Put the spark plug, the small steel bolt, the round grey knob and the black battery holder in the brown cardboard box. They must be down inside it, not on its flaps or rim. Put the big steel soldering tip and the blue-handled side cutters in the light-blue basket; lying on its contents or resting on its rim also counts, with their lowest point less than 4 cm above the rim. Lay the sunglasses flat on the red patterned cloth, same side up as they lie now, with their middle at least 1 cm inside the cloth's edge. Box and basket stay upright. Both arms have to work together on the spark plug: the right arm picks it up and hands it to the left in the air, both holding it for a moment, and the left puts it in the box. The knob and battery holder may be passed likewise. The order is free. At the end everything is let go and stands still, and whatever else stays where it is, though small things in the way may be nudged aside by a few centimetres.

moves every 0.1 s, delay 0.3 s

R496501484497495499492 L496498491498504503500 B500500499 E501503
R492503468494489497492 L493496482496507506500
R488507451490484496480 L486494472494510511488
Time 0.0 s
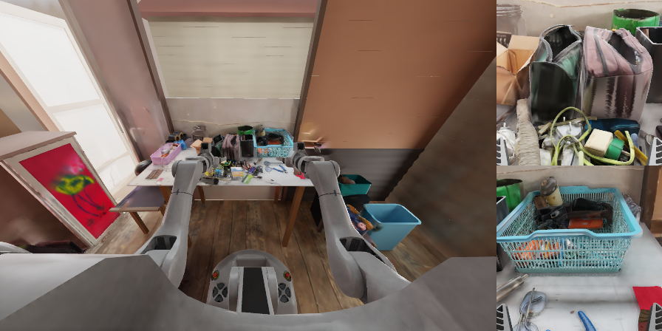C533 R562610439497541591600502502119e556593281 L450612439500543590600497501119e439592281 E500533

R487509442488481495486 L484494465492513513488
R488509438486483491479 L479493461491514514486
R491510437486484488487 L478492460491515515493
R494504462489492492494 L484495476495509510500
R502506463488494487490e587455521 L483495476495509510492
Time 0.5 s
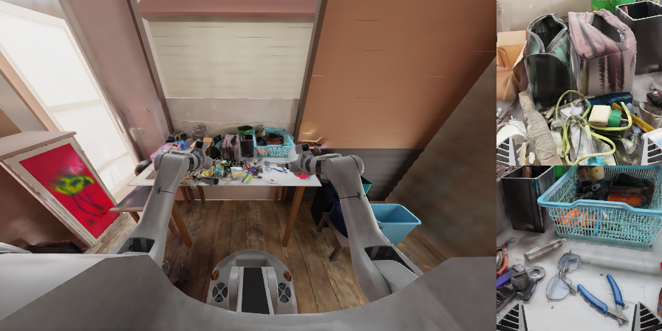C533 R556612419479554581597499526091e570595278 L446609427508552585598511484104e425588279 E500533

R497505448484491484490e586439530 L487494466492513512492
R497507428481487478484e590423533 L478491460491515515487
R500510412479484473491e583414536 L477490460491515516492
R506513400478482469488e570411538 L476490460491515516487
R512514393478482465494e563399541 L477490460491515516492
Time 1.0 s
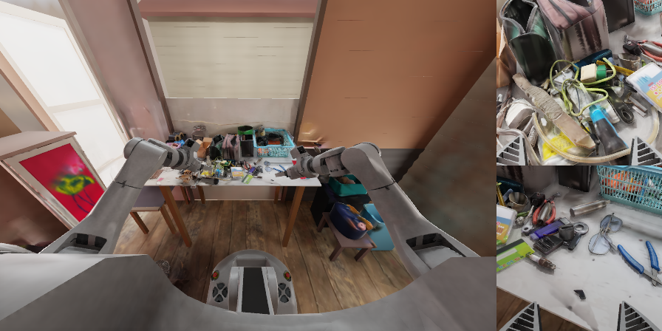C533 R548614404473566570591494541068e592589280 L440607413514564576590524464090e405576277 E500533

R517513390481481462492e557376545 L477489461491515516487
R523510393484482461500e543353551 L478489461491515516492
R530508396487483460500e519332558 L478488461492516515487
R535509393489484457500e485309567 L479490460492516515492
R543512388490480460500e480329553 L479494458490516516488
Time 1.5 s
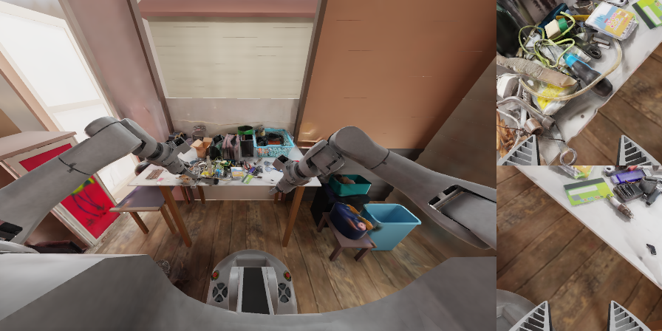C533 R534620378476583550574482565050e610568292 L431604392514579560569536437068e386549270 E500533

R556515388491476463500e480350540 L480495457490516516492
R565517392488470473500e506386509 L481493462491514514489
R558514401484466487500e529429480 L485504460490513512494
R532504431482471503500e545473458 L489505468492510509493
R513505446479477511500e549504447 L492512470491508508500
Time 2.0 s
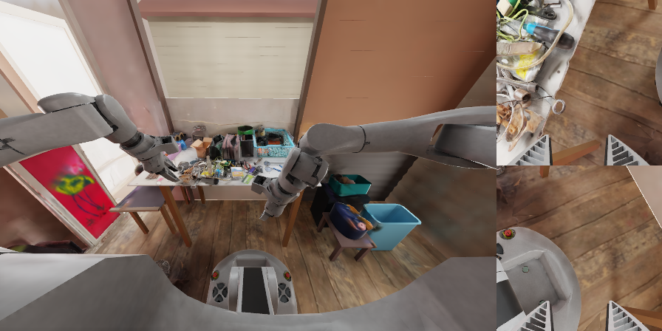C533 R522627341486594531541476588047e610534309 L420596372505590544536539415045e381521260 E500533

R508504463484485509500e535509459 L495508483495505504500
R508502475489491505500e523507472 L498513488495502502500
R507500488495496502500e511504485 L499506495497500501500
R504500497
hold
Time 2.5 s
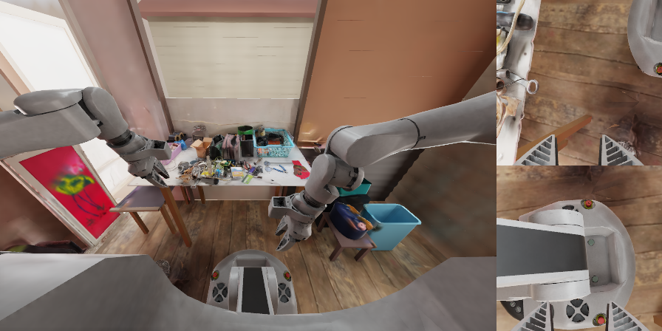C533 R530630317477597505508497600047e621521300 L416596361500593536519535408036e381519255 E500533

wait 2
L500500500500500500500 B505500500
B510500500
B515500500
B519500500
B521500500
B522500500
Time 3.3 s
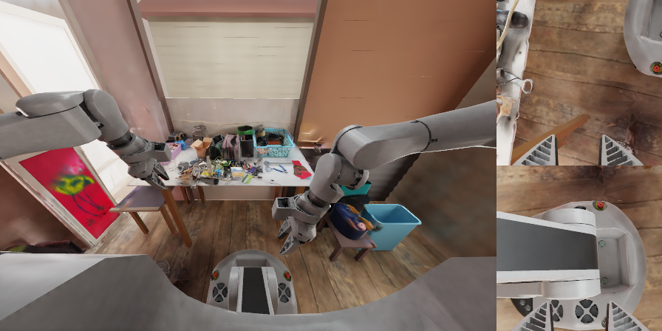C533 R532630315476597502506500600047e624522297 L416597360500594535519534408036e381519255 E500533

B522501500
B522501500
B522501500
B521501500
B521501500
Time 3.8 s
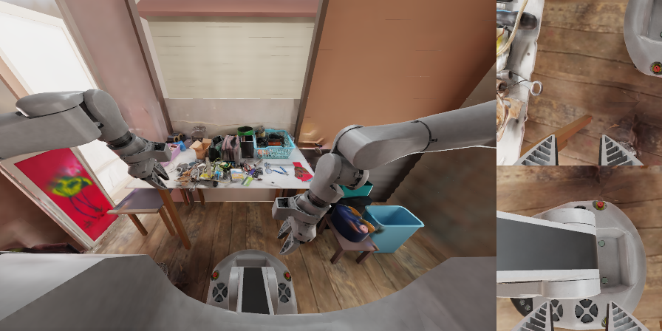C532 R531630317476597502507500600047e622522297 L415597362500594535518534408036e380519257 E500533

B521501500
B522501500
B522501500
B522501500
B522501500
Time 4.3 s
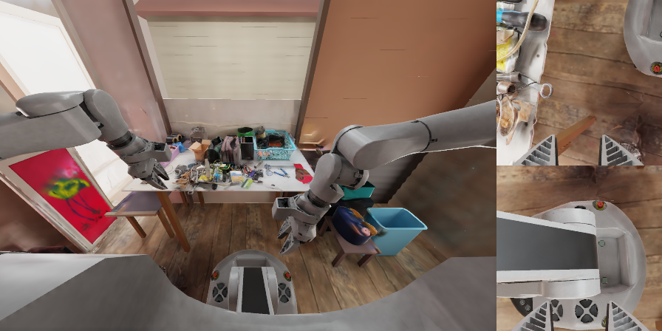C533 R532628315476597502507500600047e623520295 L416595361500594535518534408036e381517256 E500533

B522501500
B522501500
B522501500
B522501500
B521501500
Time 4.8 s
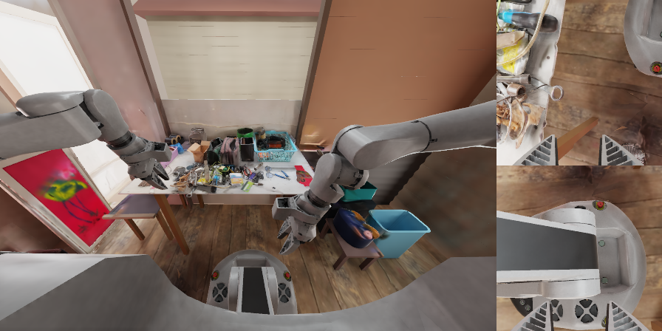C533 R529631312476597502507500600047e621523292 L414598358500594535517534408036e378520253 E500533

B521501500
B521501500
B522502500
B522502500
B522502500
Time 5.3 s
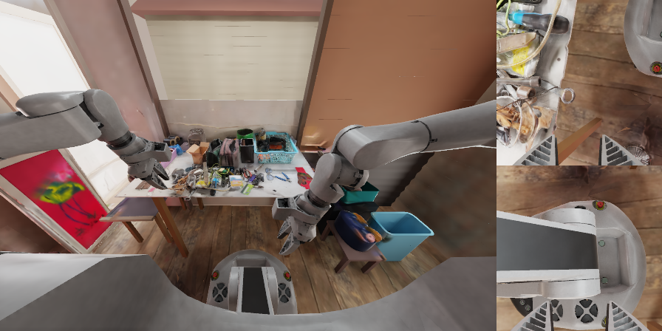C534 R529632315476597502505500600047e621524296 L413599358499594535519534408036e379521253 E500533

B522501500
B522501500
B522501500
B522501500
B522501500
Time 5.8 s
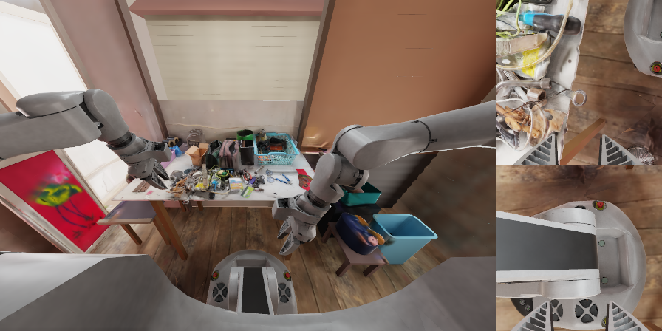C534 R531630316476597502508500600047e623522296 L416597363500594535517534408036e380519258 E500533

B521501500
B521501500
B521502500
B522502500
B522502500
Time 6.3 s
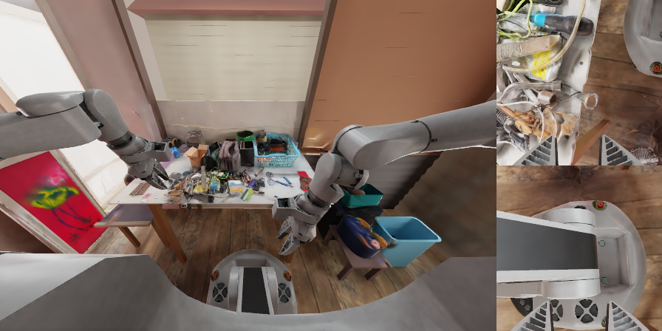C533 R532628317476597502506500600047e624521297 L416596362500594535518534408036e381518257 E500533

B522501500
B522501500
B522501500
B522501500
B522501500
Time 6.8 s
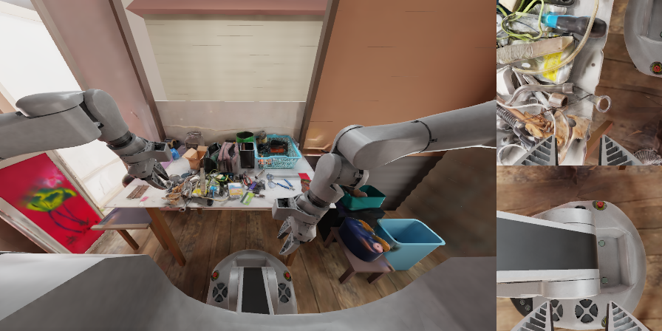C533 R529627316476597502505500600047e621520297 L413595360499594535519534408036e379517254 E500533

B522501500
B521501500
B521501500
B521502500
B522502500
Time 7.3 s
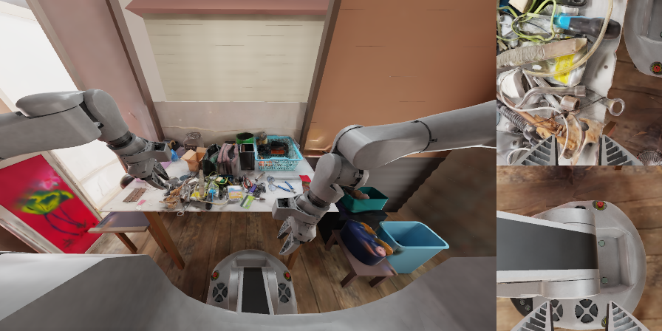C533 R529628318476597502506500600047e621520298 L413596363500594535518534408036e378518258 E500533

B522502500
B522501500
B522501500
B522501500
B522501500
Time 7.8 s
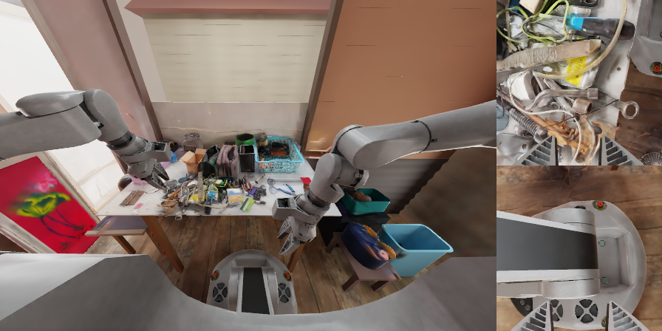C533 R530627315476597502507500600047e622520296 L414595361500594535518534408036e379517256 E500533

B522501500
B522501500
B521501500
B521502500
B521502500
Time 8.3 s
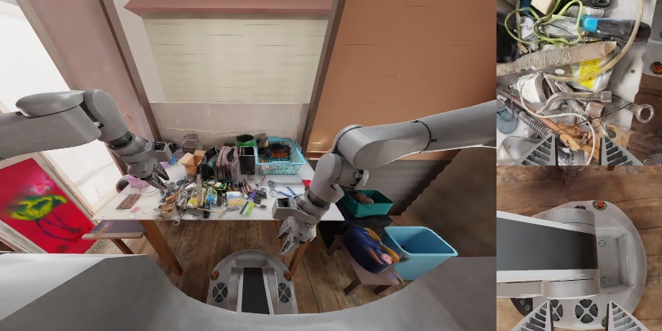C533 R530630316476597502506500600047e621522297 L414597361500594535519534408036e379519256 E500533

B522502500
B522501500
B522501500
B522501500
B522501500
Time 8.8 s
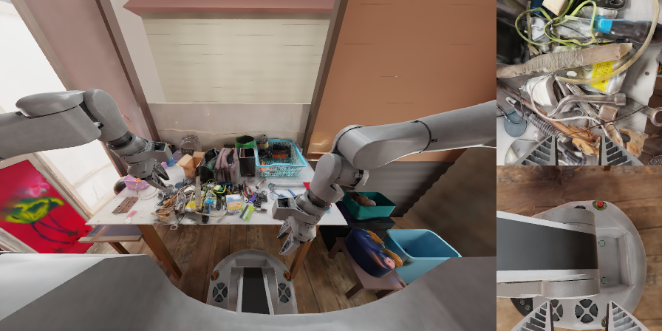C533 R530627316476597502507500600047e622519296 L415595362500594535518534408036e379517257 E500533

B522501500
B522501500
B522501500
B521501500
B521502500
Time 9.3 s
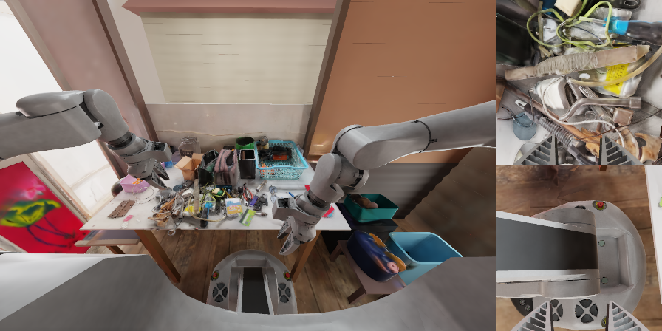C533 R534626318476597502506500600047e626518299 L418593363500594535518534408036e383515258 E500533

B521502500
B522502500
B522502500
B522501500
B522501500
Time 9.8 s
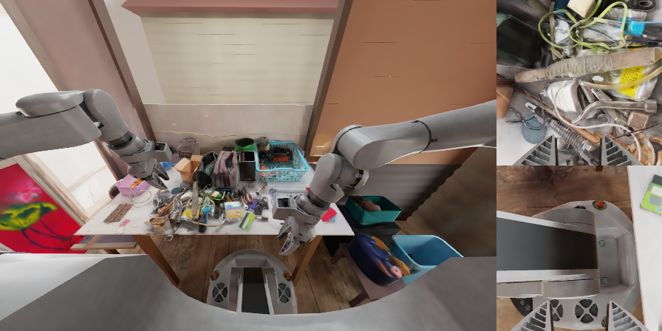C533 R533627320476597502508500600047e625520300 L418595367500594535517534408036e382517262 E500533

B522501500
B522501500
B522501500
B522501500
B522501500
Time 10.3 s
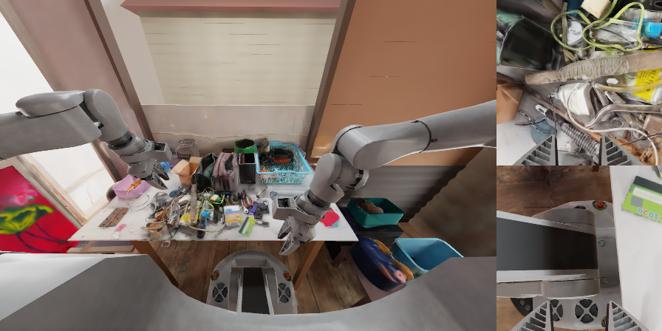C534 R527631311476597502508500600047e618524291 L412599358500594535517534408036e375521253 E500533

B521501500
B521501500
B521502500
B521502500
B522502500
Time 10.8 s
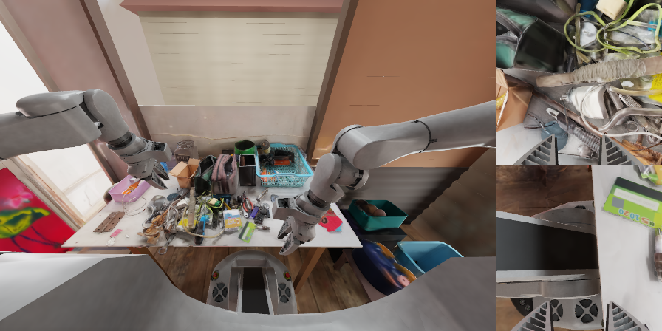C533 R530630315476597502507500600047e622522295 L414598361500594535518534408036e379519256 E500533

B522501500
B522501500
B522501500
B522501500
B522501500
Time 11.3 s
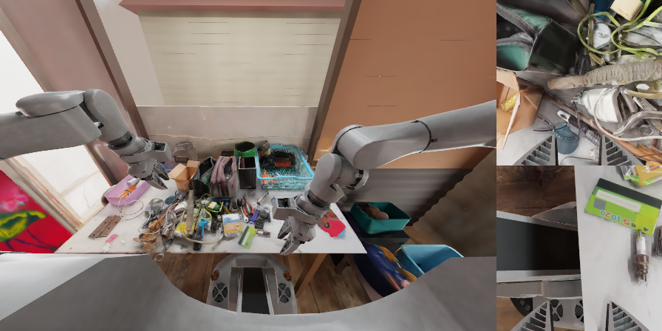C533 R531629318476597502506500600047e622522299 L415597362500594535519534408036e380519257 E500533

B522501500
B522501500
B522502500
B521502500
B521502500
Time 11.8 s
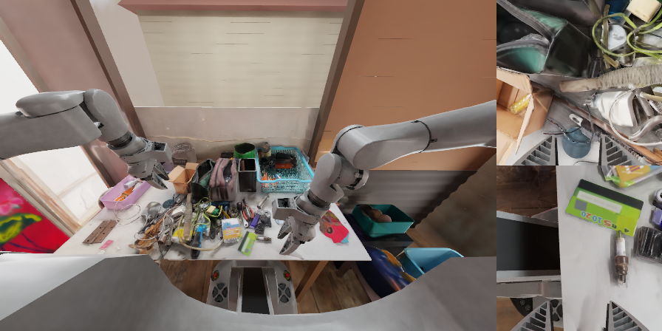C533 R532628317476597502507500600047e624520297 L417595362500594535518534408036e381517257 E500533

B521501500
B522501500
B522501500
B522501500
B522501500
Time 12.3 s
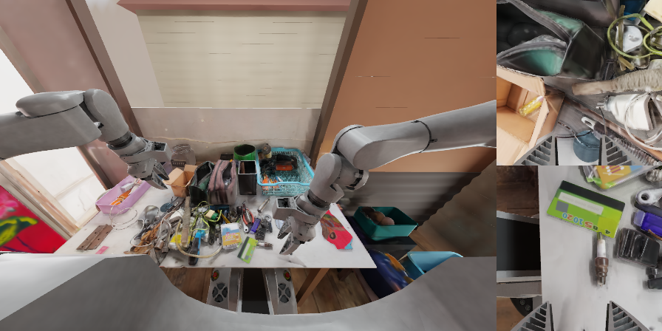C533 R526632318476597502507500600047e618524298 L411599364500594535517534408036e375521259 E500533

B522501500
B522501500
B522502500
B517502500
B512501500
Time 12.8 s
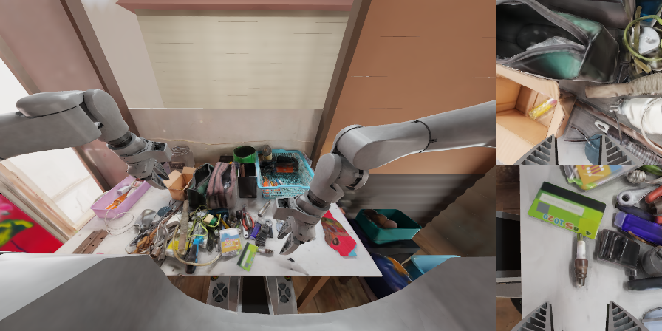C533 R533630315476597502506500600047e625522296 L417597360500594535519534408036e382519255 E500533

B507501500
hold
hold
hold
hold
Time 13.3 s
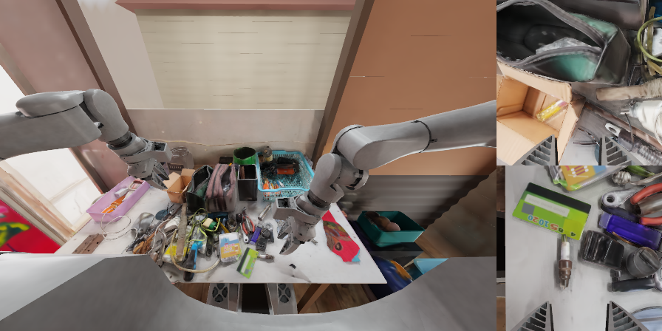C533 R532629317476597502507500600047e623521298 L416596363500594535518534408036e381518258 E500533

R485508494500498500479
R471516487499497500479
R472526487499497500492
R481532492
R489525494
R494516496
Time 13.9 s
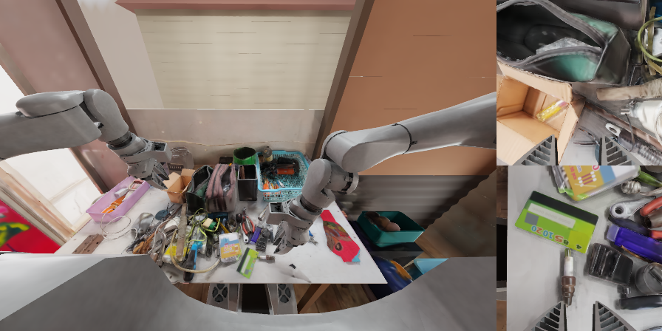C533 R526633316476597502505499600023e619522303 L416596363500594535518534408036e381518258 E500533

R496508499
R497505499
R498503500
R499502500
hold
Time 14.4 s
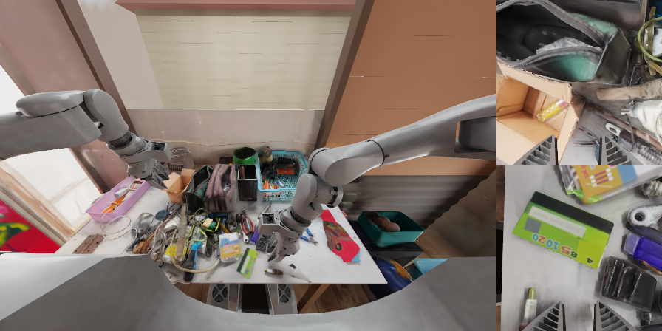C533 R522641314476597501504500600025e614528308 L416596363500594535518534408036e381518258 E500533

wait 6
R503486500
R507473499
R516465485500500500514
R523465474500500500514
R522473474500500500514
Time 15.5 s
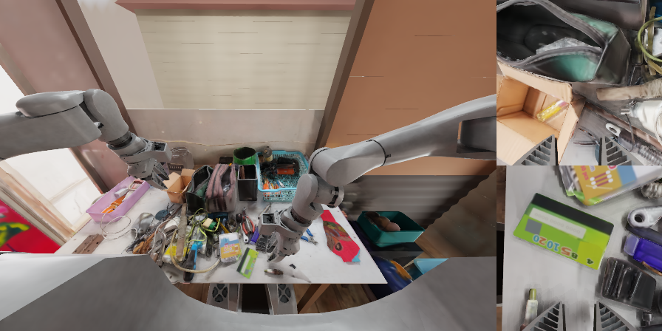C533 R523639313476597501504500600025e616527307 L416596363500594535518534408036e381518258 E500533

R518481479500500500508
R510490487500500500505
R504496496
R502499499
R502499499
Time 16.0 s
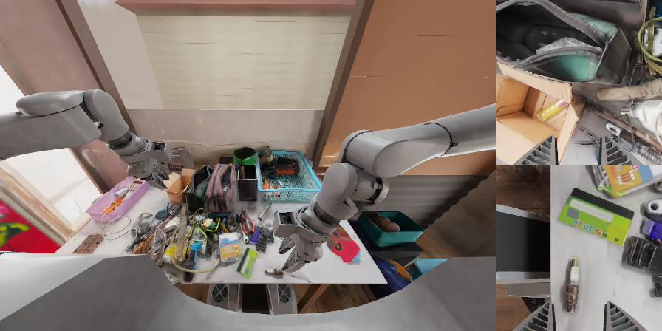C533 R531627303475597501503500600043e624521297 L416596363500594535518534408036e381518258 E500533

R502499499
R502500498
R501500498
hold
hold
hold
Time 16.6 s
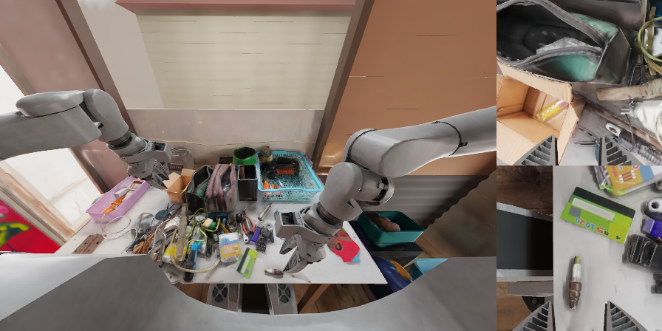C533 R531626303475597501503500600043e625521295 L416596363500594535518534408036e381518258 E500533

hold
R496516499500505500487
R492532497500509500487
R490537494498507500494
R490535494498504501500
R492524496
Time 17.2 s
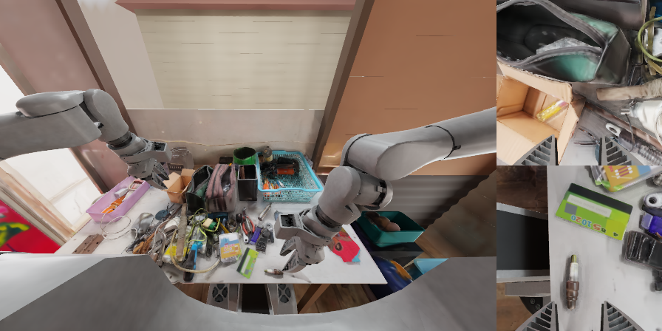C533 R532628303476597503506499600038e625522296 L416596363500594535518534408036e381518258 E500533

R495514497
R497506500
R498502501
R498501502
R498501502
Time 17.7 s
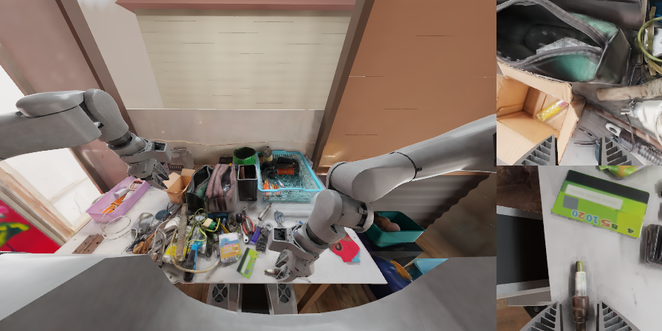C533 R528641301476597503513501599030e622530300 L416596363500594535518534408036e381518258 E500533

R498501502
R498500502
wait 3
R500500501500500500470
R500500500500500500470
R500500500500500500487
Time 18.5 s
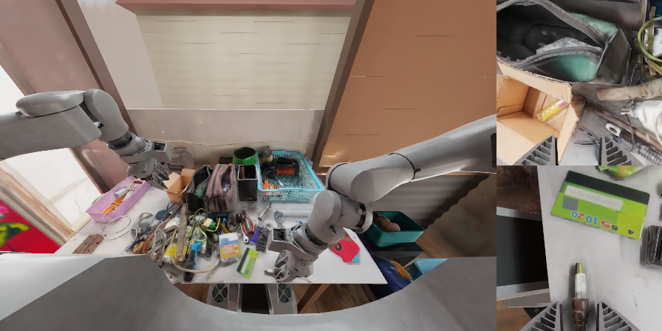C533 R528642301476597503513501599030e621530300 L416596363500594535518534408036e381518258 E500533

R500500500500500500487
R500500500500500500487
hold
R500482505500499501490 L520500496498502495500
R501465511500499503490 L539501492496505490500
R490460535502498509490 L557494493496507486500
R479465556503497514490 L566494492496507484500
R474467563502497516490 L570485496498507483500
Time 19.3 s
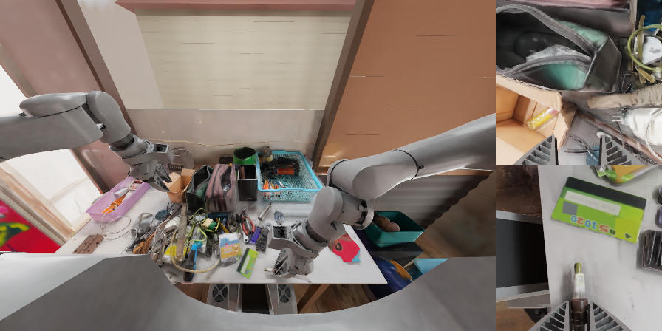C533 R527638302474597502512502599014e622529298 L422598361505595531518530406036e381519259 E500533

R472467563502497517490 L570486496497508483500
R471467563502497517490 L573489494495508482500
R472468562501497517490 L575489492495508481500
R477474550500497514490e493509511 L575492490494508481500e507524527
R481481539500498510490e492511512 L574497486492508482500e510521528
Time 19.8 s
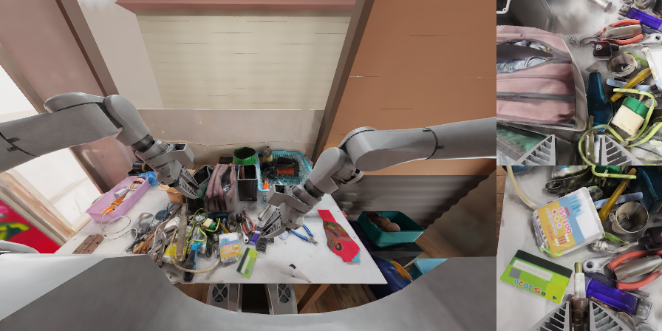C533 R516621328451587502505501600014e628525291 L454600353535592517512514402036e381524267 E500533

R491494516499499505490 L558493495495506486500
R497500503 L547494496496505488500
L527496497498503493500e504505509
L510498499e500496503
L499497503
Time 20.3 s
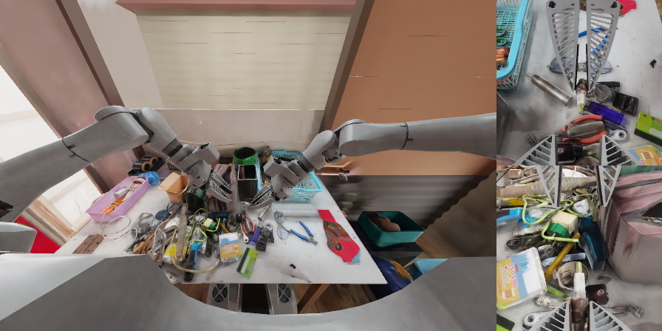C533 R507611347436577501501501600014e625528295 L487598347560580501501500400036e385536279 E500533

hold
hold
hold
hold
hold
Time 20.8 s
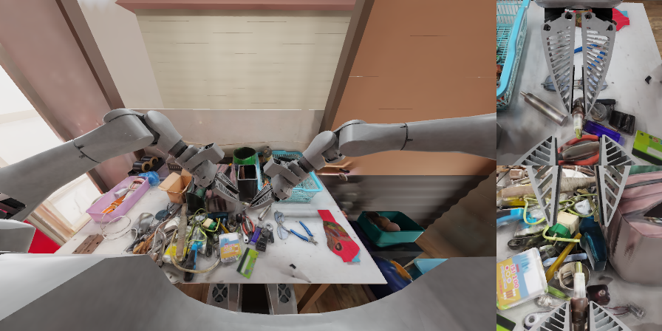C533 R507611347436577500501501600014e625528295 L492598347563577499500499400036e386538282 E500533

hold
L510511500
L520523500
L523525500
L521523499e506505511
L515517499e503499508
L508506503
L504501502
L502500501
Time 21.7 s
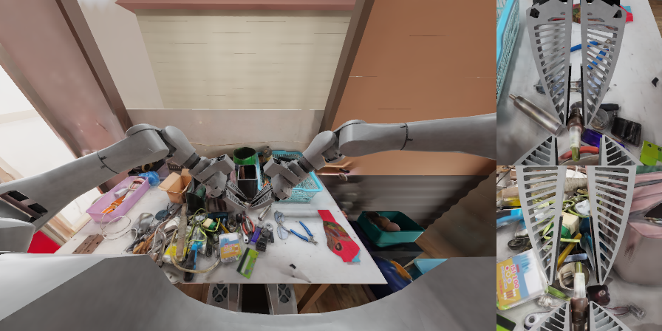C533 R507611347436577500501501600014e625528295 L500608346564577498500498400036e389542286 E500533

hold
hold
hold
L500500501501499500464
L500500501501499500464
L500500498500500500484
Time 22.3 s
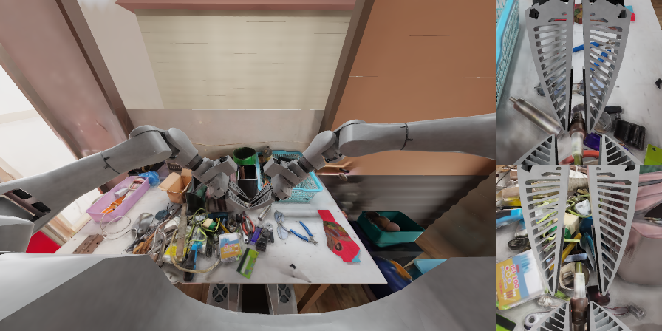C533 R507611347436577500501501600014e625528295 L502609347564577499500499400036e389542287 E500533

L500500499500500501489
L500500499500500501489
L500500500500500500489
hold
hold
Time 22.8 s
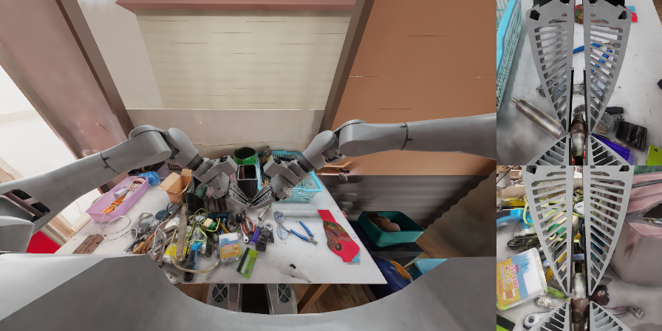C533 R507611347436577500501501600014e625528295 L502609347563577500500499400012e389542287 E500533

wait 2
R500500500500500500530
R500500500500500500530 L499500500
R510491500500498500524 L486487501
R520482500501497499500 L474474503500500501490
R532486503504487495500 L456472511501500506490e489464491
R539496502505476491500 L445472520503501509490e491460494
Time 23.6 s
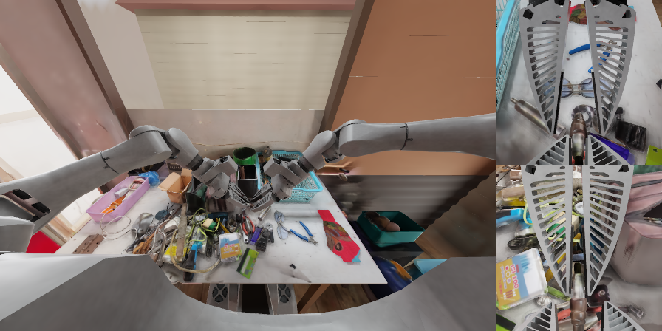C533 R507611347436577500501501600038e625528295 L502609347564577499500500400012e389542287 E500533

R537506503506472490500 L438472531505501511490
R532512502507471491500 L437477535506502512490
R530515499507470491500 L439480534505502512490
R530517498507469491500 L438476538506502512490
R530517498508469492500 L434467547509501512490e504437502
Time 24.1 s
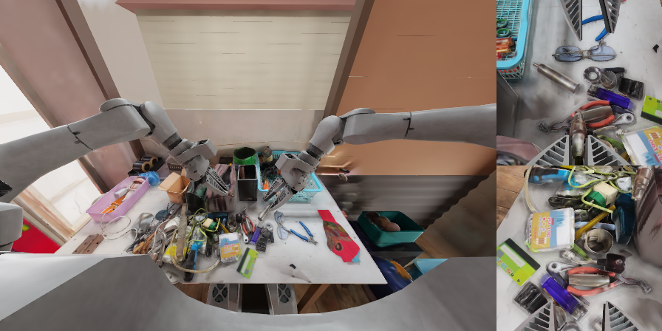C533 R524608346448584485467496594040e625525296 L477598354553585500497501400012e385526283 E500533

R531517498508470492500 L430463551511502513490e508437503
R531517498509470493500 L424464555511502514490e512439505
R531517498509469493500 L419465559512502515490e516444508
R531517497510469494500e497487504 L419468562512502515490e519455513
R531517497510470495500e500484501 L427472561511503513490e519470516
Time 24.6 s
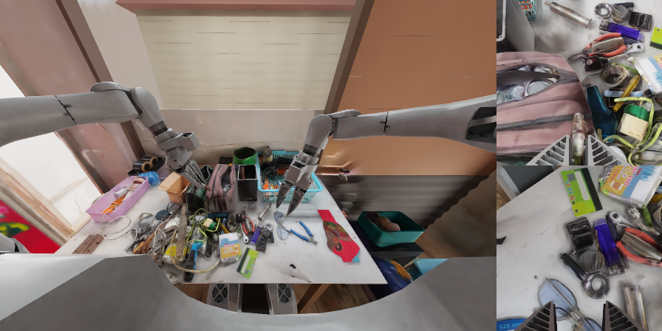C533 R539616345473593477422493563040e619524303 L452597364536593499492502400012e387506287 E500533

R529510504512470496500 L445497550508503510490
R529512502512469496500 L454523539505502509490
R529514498511470497500 L468548530503501507490
R528514497510472498500e513500484 L481560524501501505490
R522511496507478499500e511500486 L493569516500501503490e520524531
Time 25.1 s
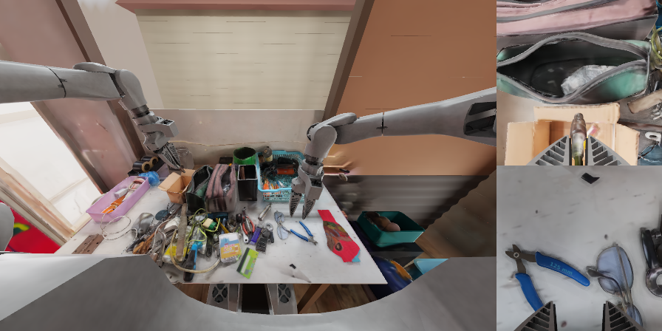C533 R555625345494599486401495512040e619521304 L418592389516598512486514402012e395494295 E500533

R516506498506483499500 L501571512
R508502500503492500500 L507555508
L508545504
L507529503
L506518502
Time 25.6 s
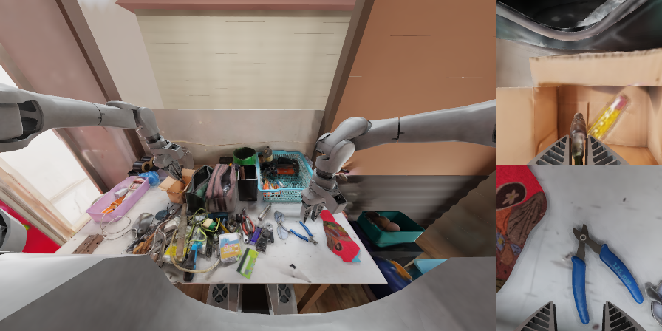C533 R567631344500600500404500472040e624522298 L410621400509598515484516403012e403503308 E500533

L504508502
L504504502
L504501502500500499514
L504500502500500499514
L503500502500500499513
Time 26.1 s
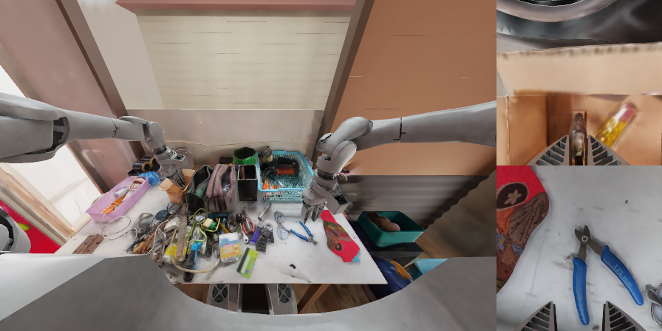C533 R567631344500600500404500471040e624522297 L411633400509599514484515402012e407510313 E500533

L503500501
L503499501
L503499501
L502499501
hold
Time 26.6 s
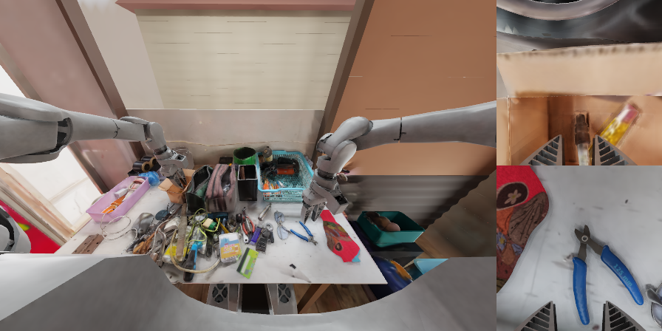C533 R567631344500600500404500471040e624522297 L411633401510599514484515402024e408510313 E500533

hold
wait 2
R502511494500500500489 L498478496
R504521488500500500489 L495457493
R502525489500500500494 L490434494
R501525493 L487424493
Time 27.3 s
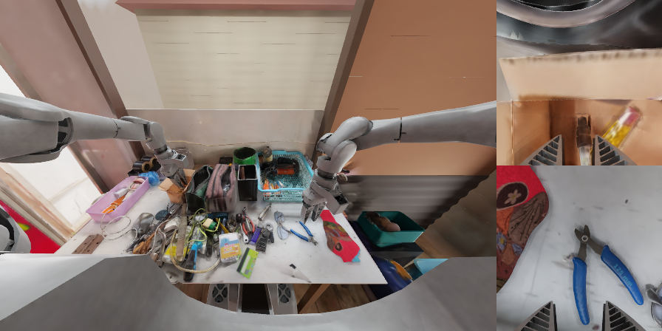C533 R567631344500600500404500471040e624522297 L412633401510599514484515402024e408510313 E500533

R500519496 L488432495
R500513497 L490444497
R500506498 L494469499
R500503499 L496488502
L496498500
